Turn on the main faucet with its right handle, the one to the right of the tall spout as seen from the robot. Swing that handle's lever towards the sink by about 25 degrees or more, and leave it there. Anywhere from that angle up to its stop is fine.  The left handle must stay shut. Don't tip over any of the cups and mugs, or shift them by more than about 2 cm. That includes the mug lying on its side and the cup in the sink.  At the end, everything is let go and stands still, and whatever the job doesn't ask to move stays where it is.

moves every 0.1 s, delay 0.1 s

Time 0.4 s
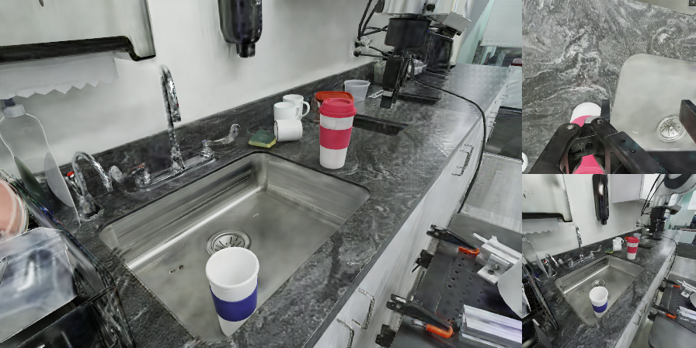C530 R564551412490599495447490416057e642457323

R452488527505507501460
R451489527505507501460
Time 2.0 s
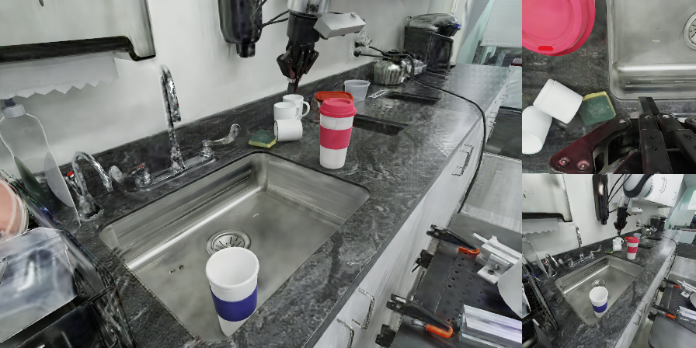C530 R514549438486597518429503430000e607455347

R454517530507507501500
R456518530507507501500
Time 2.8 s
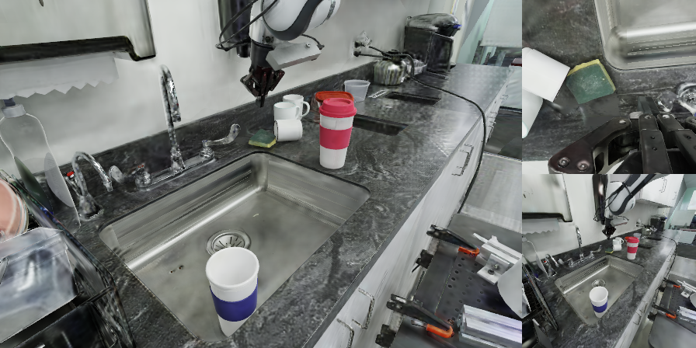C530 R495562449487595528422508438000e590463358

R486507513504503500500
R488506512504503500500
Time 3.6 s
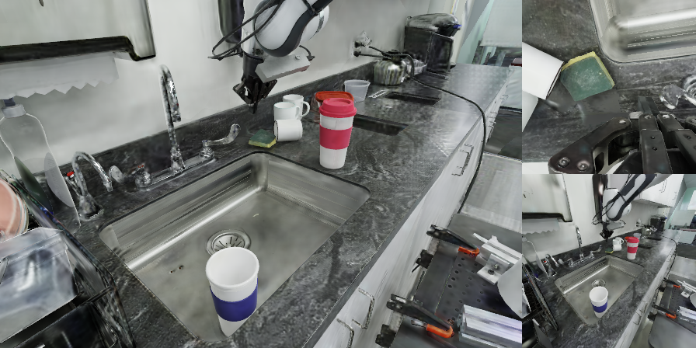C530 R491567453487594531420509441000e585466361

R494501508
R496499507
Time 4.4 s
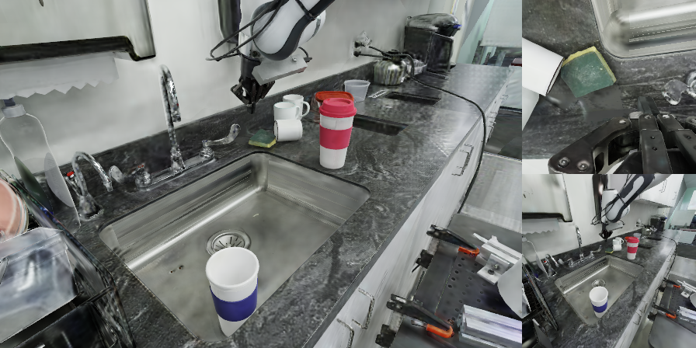C530 R490567454488593533419510442000e584467361

hold
hold
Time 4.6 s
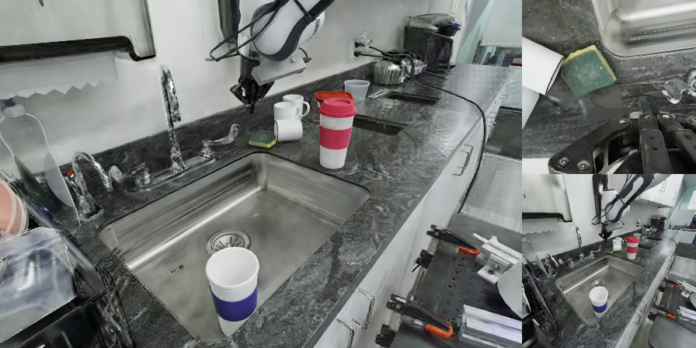C530 R490567454488593534419510442000e584467361

hold
hold
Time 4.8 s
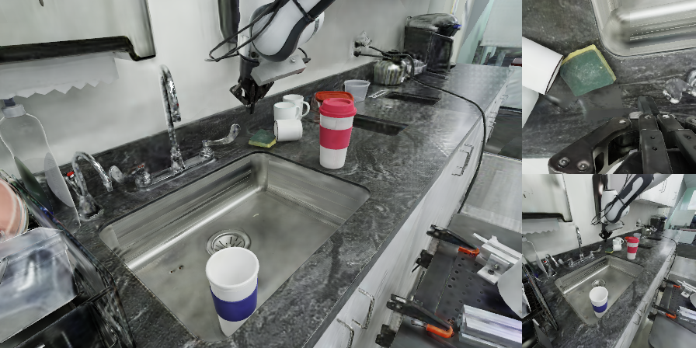C530 R490567455488593534419510442000e583467362

hold
R498506506
R495513513
R489524520
R484532525
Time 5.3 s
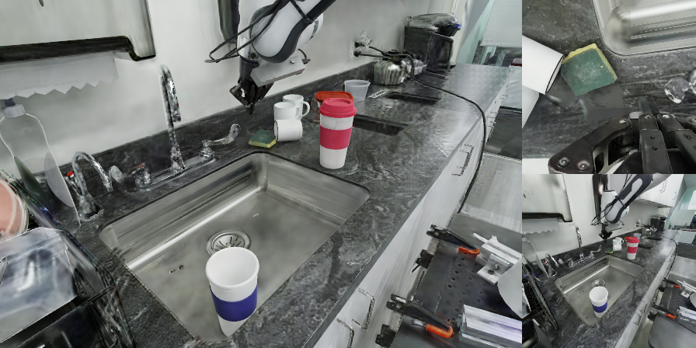C530 R489569457488593534419511442000e582469363

R480534522
R477533517
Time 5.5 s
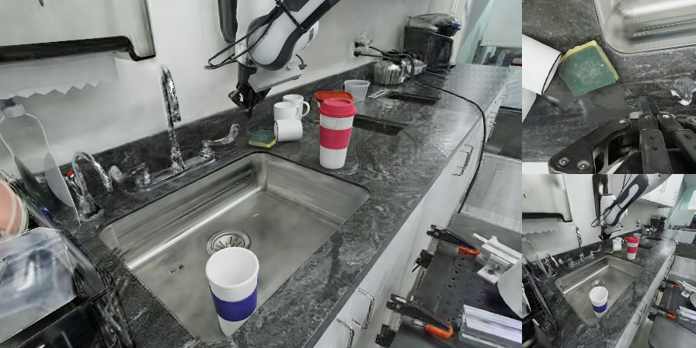C530 R487574460489593535419511443000e578472365

R477525506
R477517496
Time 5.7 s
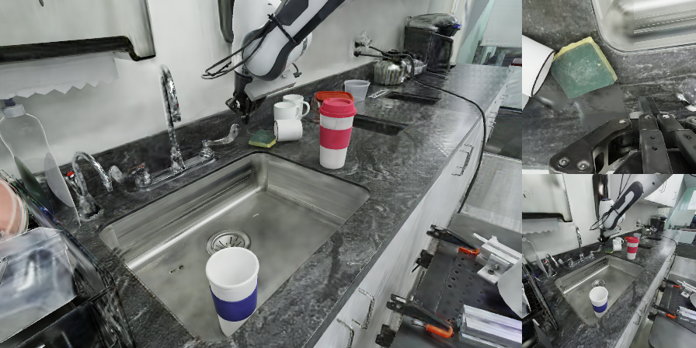C530 R484579462489593535419512442000e575475367

R482508485
R486502478
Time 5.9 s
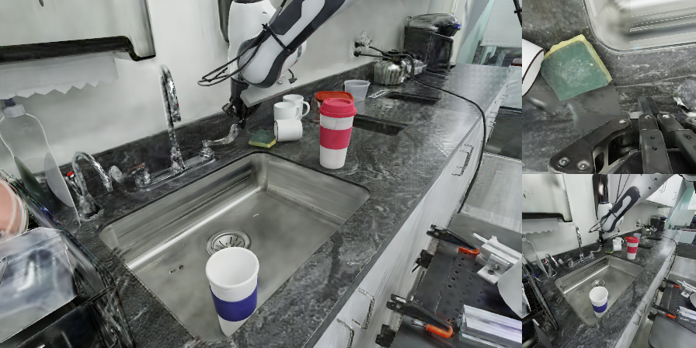C530 R481581461489593535419512442000e573477368

R491499473
R495499470
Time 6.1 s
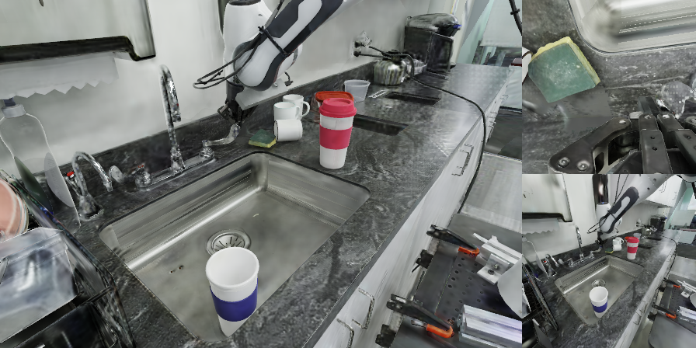C530 R479581458488593534419511442000e572477367

R500499476
R503498476
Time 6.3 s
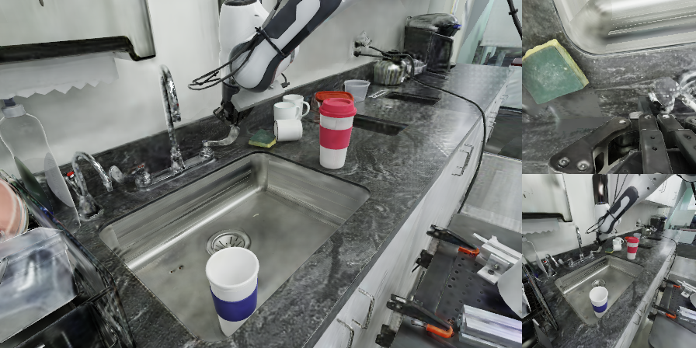C530 R476582454488593534419511442000e572477366

R505497477
R506497477
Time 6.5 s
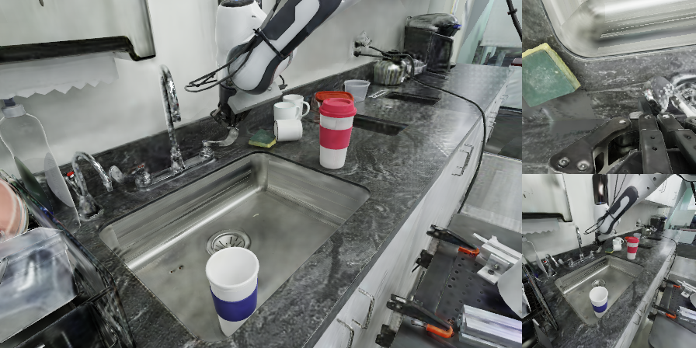C530 R475582452487593534419511442000e571477365

R508497480
R508497481
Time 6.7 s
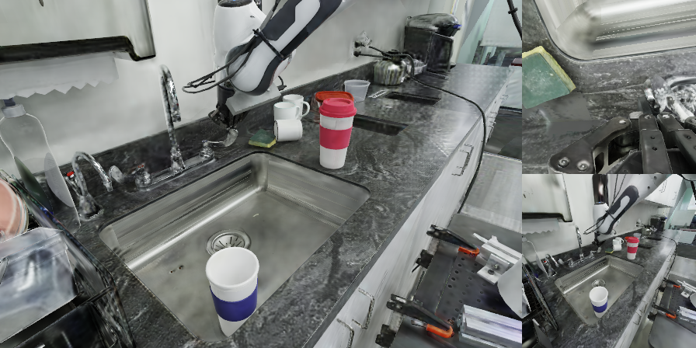C530 R474582450487593534419511442000e571477364

R507497483
R507497484
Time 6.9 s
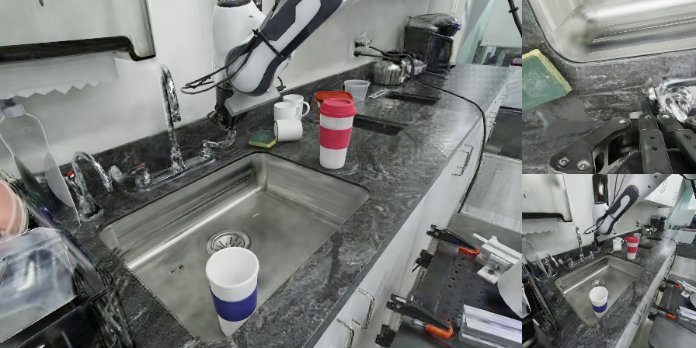C530 R474582449487593534419511442000e571476364

R506497483
R506497483
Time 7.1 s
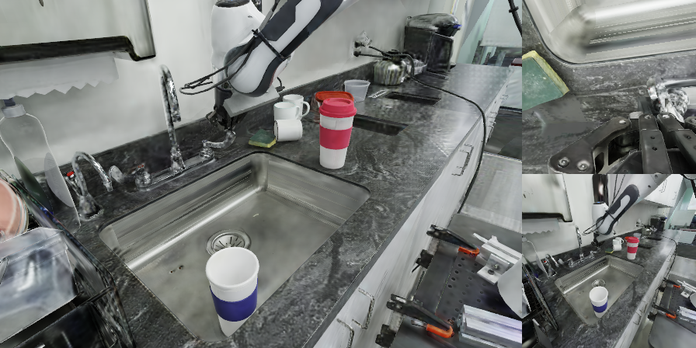C530 R473582448487593534419510442000e571476363

R506497483
R508497486
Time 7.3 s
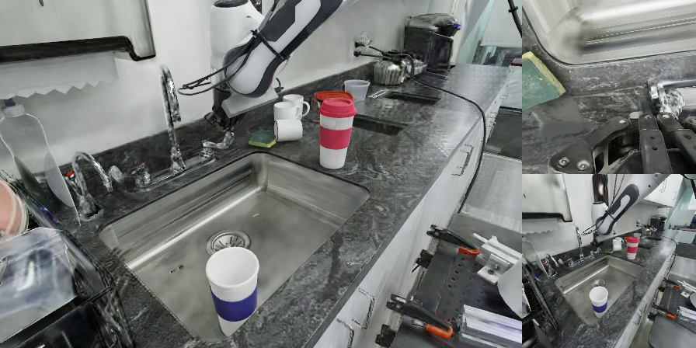C530 R472582446487593534419510442000e571476363

R510497489
R511497491
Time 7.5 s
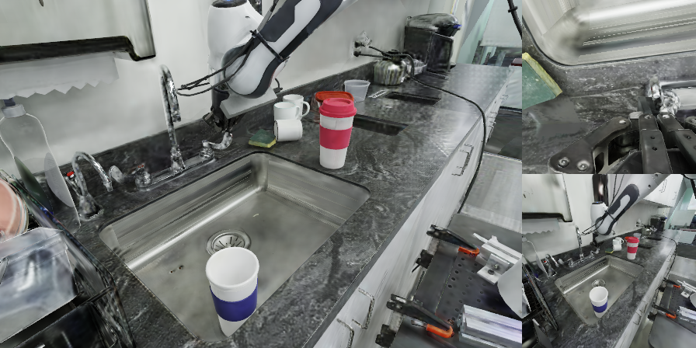C530 R472582446487593534419510442000e571476362

R512497492
R511498492
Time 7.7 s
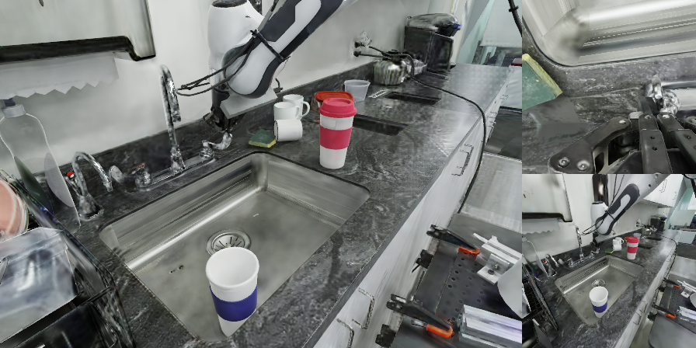C530 R473581445487593534419510442000e571475362

R508498493
R504499495
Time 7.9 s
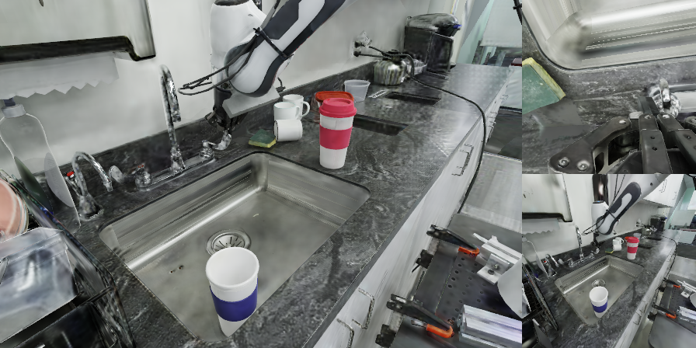C530 R475581444488593534419510442000e572474362

R501500497
hold
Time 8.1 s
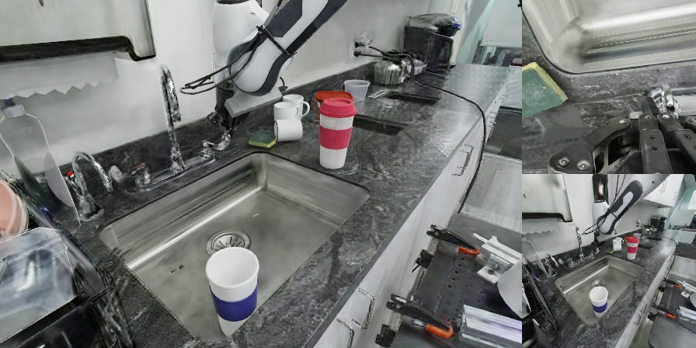C530 R475581443488593533419510442000e573474361

R497501502
R497501502
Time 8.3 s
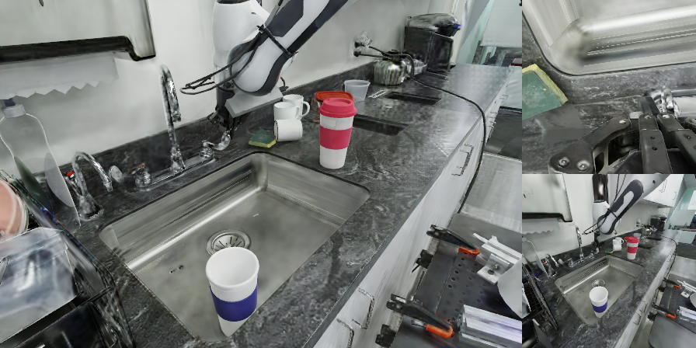C530 R475581443488593533419510442000e573473361

R497501502
R497501502
R497501502
R497501503
R497501503
R497501502
R501492507
R506484512
R515463512
R525444510
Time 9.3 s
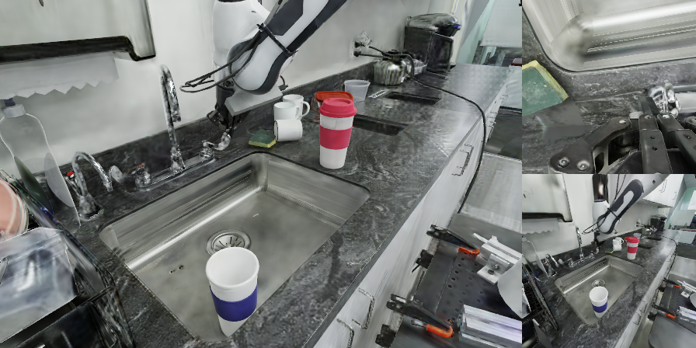C530 R475578445487593534419510443000e574473361

R535431499499499498540
R542425487498498498540
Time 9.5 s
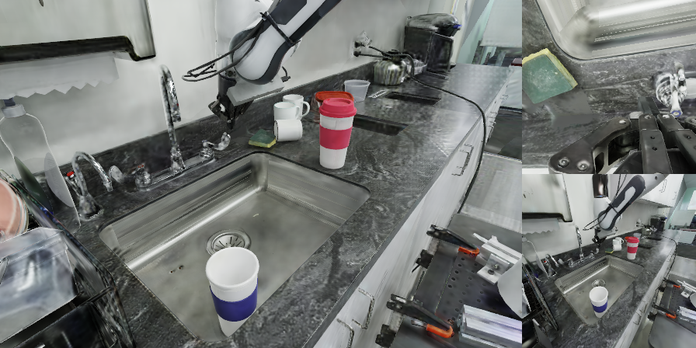C530 R478569448486592536418510443003e578470360

R536447482497498498540
R529471482497498498540
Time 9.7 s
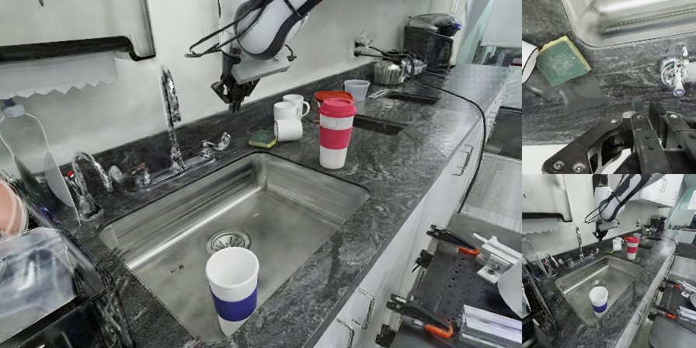C530 R481558447486592536418510443019e583466357

R522493485497498497540
R515504489497498497540
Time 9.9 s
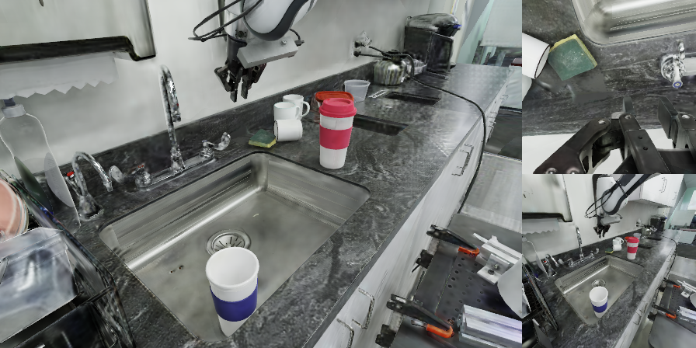C530 R484554446486592536418509443036e586464356

R512507491497498497540
R509504492497498497540
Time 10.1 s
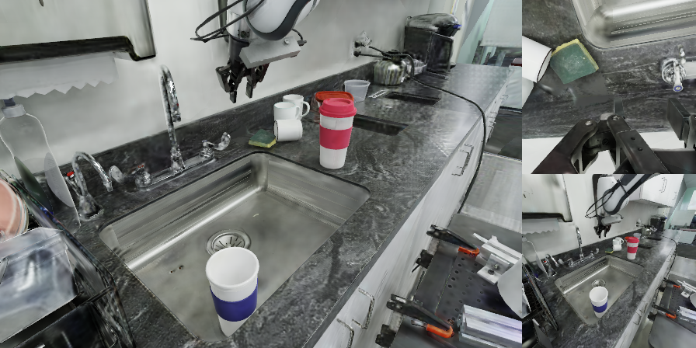C530 R485556445486593535418510443053e587463356

R507500494498498498534
R505497495498499499526
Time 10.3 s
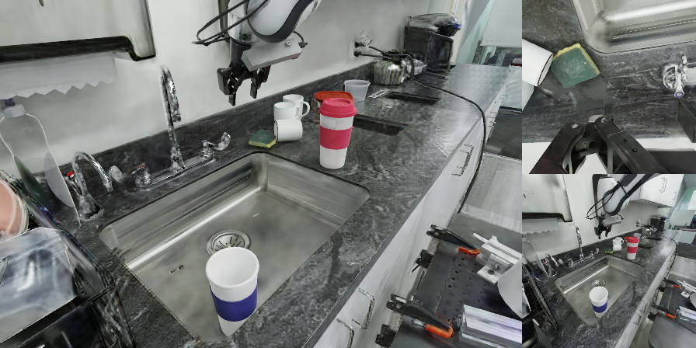C530 R486557444488593535419511442070e587463355

R503496496498499500517
R502497497499500500509
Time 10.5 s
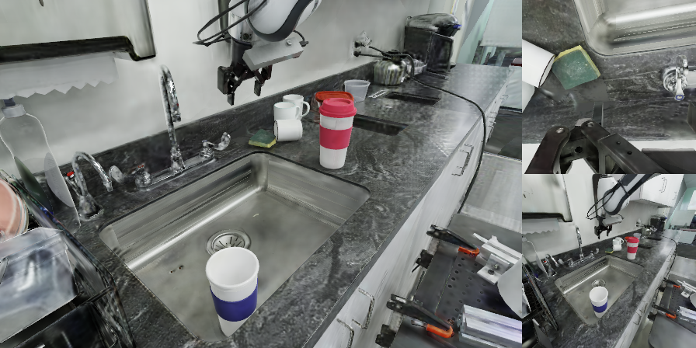C530 R487556444488593534419511442086e587463355

R501499498
hold
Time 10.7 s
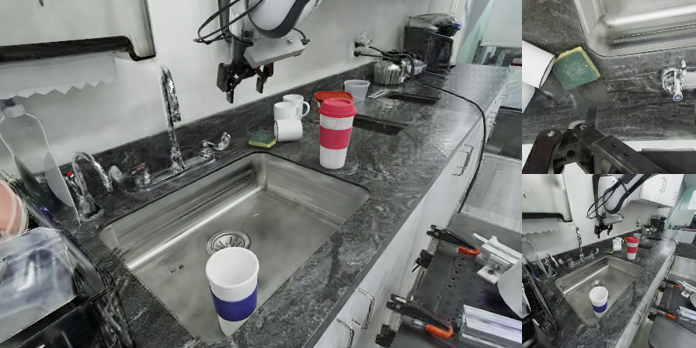C530 R487555443488593533420510442087e588463355

R499502500
R498502500
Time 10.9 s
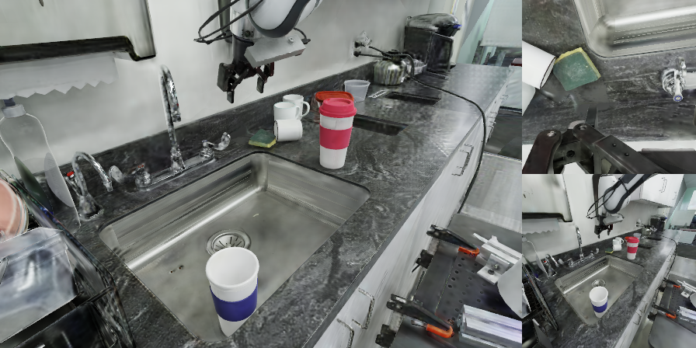C530 R487556443488594533420510441087e588462355

R498501501
R498501501
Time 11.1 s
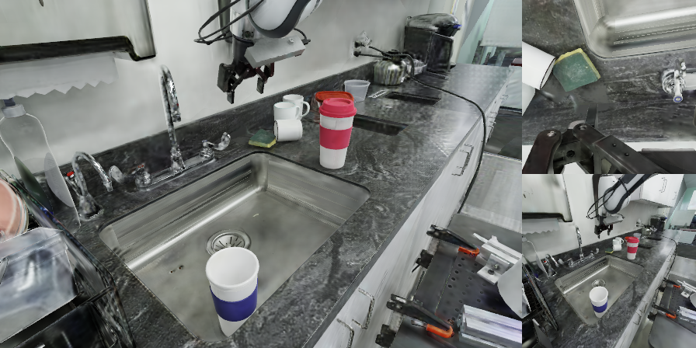C530 R487556443488594533420510441087e588462355

R498501501
R498501501
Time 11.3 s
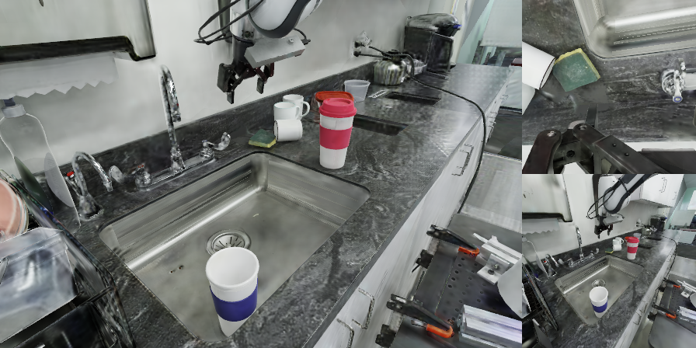C530 R487556443488594533420510441087e588462355

R498501501
R498501502
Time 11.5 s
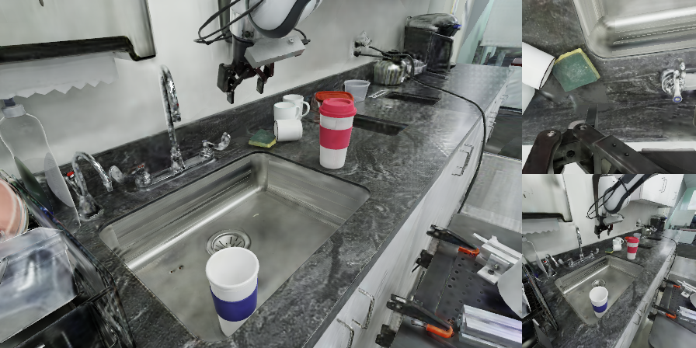C530 R487556443488594533420510441087e588462355

R499501502
R499500502
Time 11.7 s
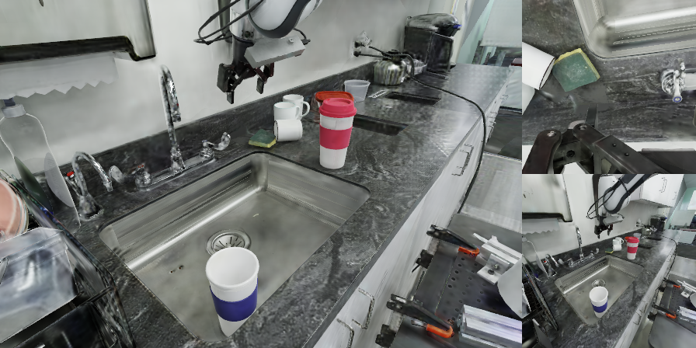C530 R487556443488594533420510441087e588462355

R499501502
R499500502
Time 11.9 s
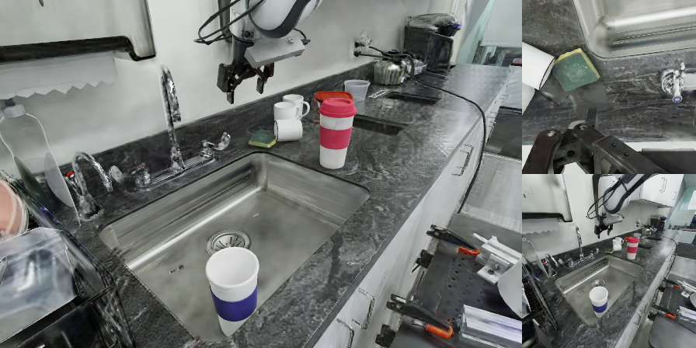C530 R487556443488594533420510441087e588462355

R499500502
R498500502
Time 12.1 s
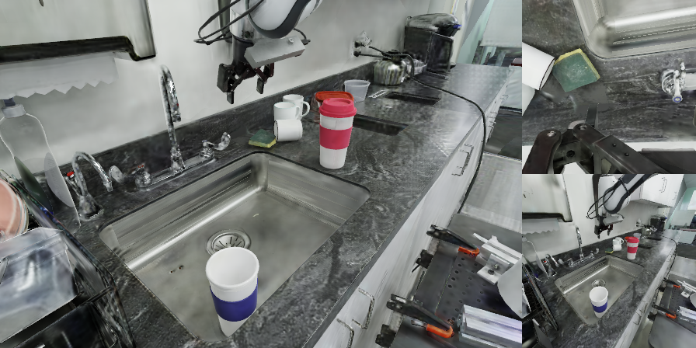C530 R487556443488594533419510442087e588462355

R498500502
R498500502
R498499502
R498499502
done
